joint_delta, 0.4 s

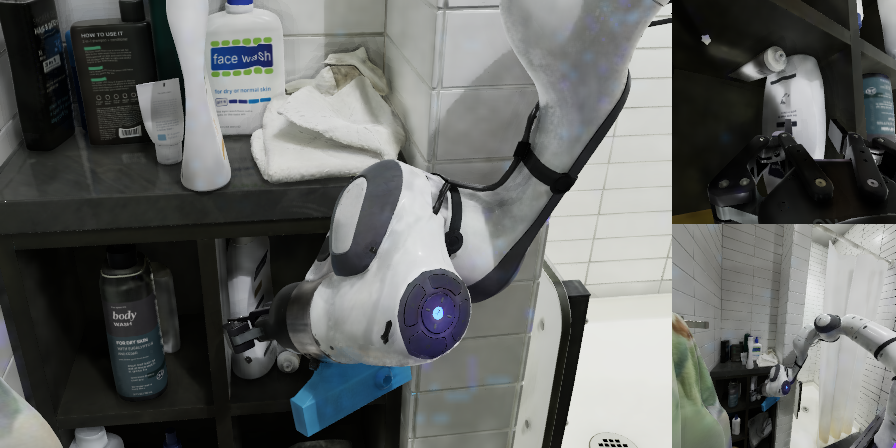R joints 2 60 28 -101 -162 139 144, 646 350 103, 82 26 -51, -31 95 -2, 48. Camera -39 474 599, 84 -28 -47, -31 -95 0

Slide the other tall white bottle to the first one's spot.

R500522495548512541486499
